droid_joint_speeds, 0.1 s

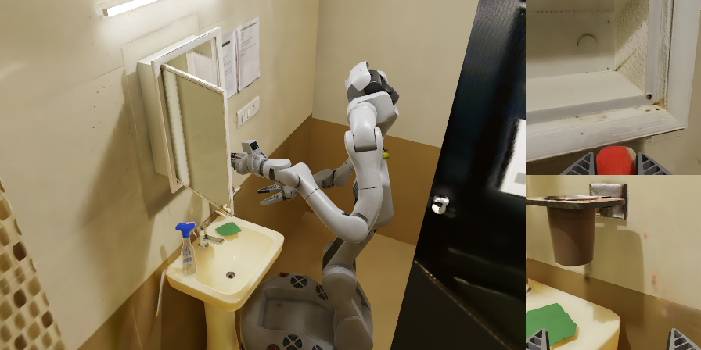R joints -95 -16 -7 -55 15 47 16, 397 -240 96, 93 25 -25, 26 -96 0, 85. L joints 84 35 8 -146 -35 44 -3, 506 -1 469, 74 -62 -27, -64 -77 0, 28. Camera 142 1563 1474, 11 -82 -56, -99 -14 0

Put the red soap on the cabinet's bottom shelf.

[0.00, 0.00, 0.00, 0.00, 0.00, 0.00, 0.00, 0.28, -0.24, -0.04, -0.38, -0.09, -0.37, 0.42, -0.05, 1.00]
